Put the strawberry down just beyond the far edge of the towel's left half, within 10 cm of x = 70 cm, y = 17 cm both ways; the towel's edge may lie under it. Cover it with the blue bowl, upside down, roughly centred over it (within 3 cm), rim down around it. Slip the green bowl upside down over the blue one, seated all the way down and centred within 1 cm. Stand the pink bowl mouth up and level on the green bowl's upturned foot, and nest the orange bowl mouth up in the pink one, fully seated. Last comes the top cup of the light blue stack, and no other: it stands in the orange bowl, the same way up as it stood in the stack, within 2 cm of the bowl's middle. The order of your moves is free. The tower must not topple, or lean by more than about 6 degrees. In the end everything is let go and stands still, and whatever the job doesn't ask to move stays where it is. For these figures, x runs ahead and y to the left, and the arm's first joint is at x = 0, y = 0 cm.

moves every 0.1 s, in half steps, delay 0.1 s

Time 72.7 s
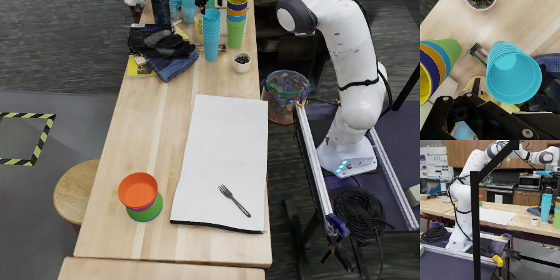C553 R502696561502600499425501434088e570623464

R501526496
R499510497502500505500
R496500499504500506500
R496496499504500506500
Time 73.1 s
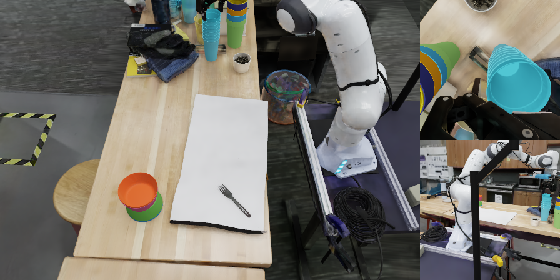C553 R502702560502600499425501434088e570623463

R496494499502498505500
R496494499
R497494497
R497498497
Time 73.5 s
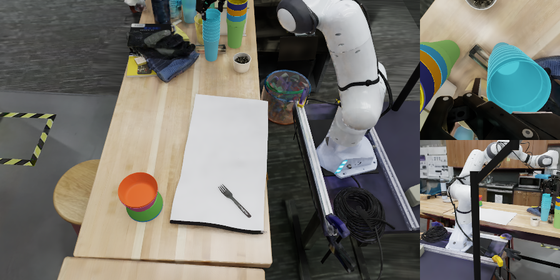C553 R502701561501600500425501434088e570622463

R497500497
hold
hold
hold
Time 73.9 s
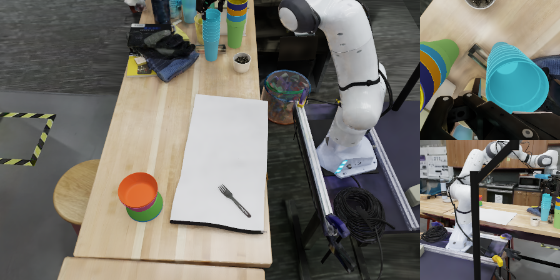C553 R502701560500600500425500433088e571622462

hold
hold
hold
R500500504
R501500503500502500460
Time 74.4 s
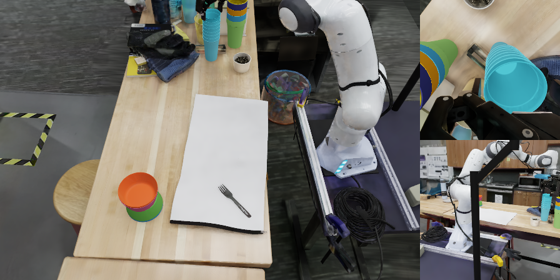C553 R502701560500600500426500433088e571622462

R501498503500502500460
R499498502500500500460
R499498502500500500460
R497498501500500500460
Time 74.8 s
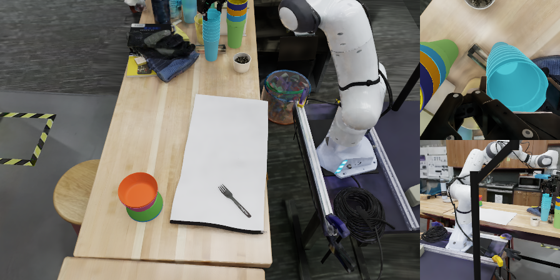C553 R502701560500600500425500433074e571622463

R497498501501500498460
R497478501501500498460
R499460502
R500432500
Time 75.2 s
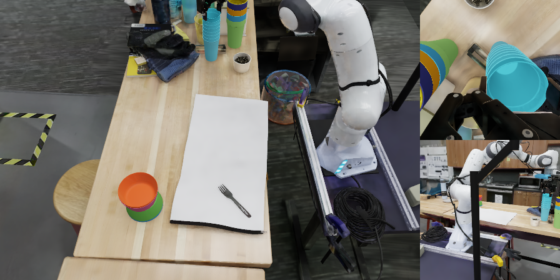C553 R501700560499600500426499433074e572621463

R505408498
R507384498
R509368499
R509366499500504494490
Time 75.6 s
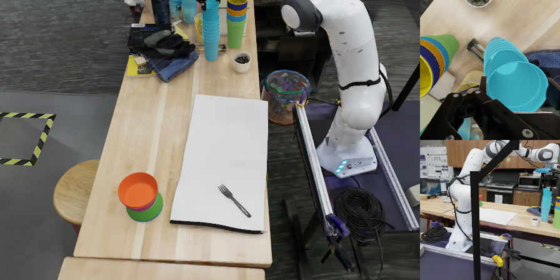C553 R501687560497600500426498432074e573620463

R507372498500504494490
R500404478501502492490
R490434458501498492490
R477476421501492492490
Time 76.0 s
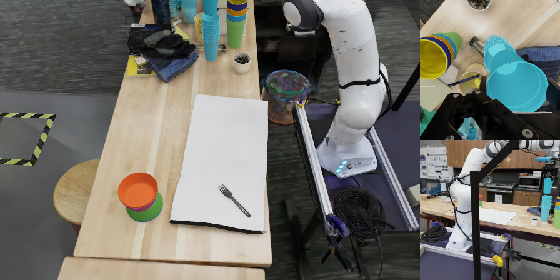C553 R501668558496600500427497431074e575620464

R468504387501486492490
R466520354501482492490
R464530336500480494490
R469534328499480497490
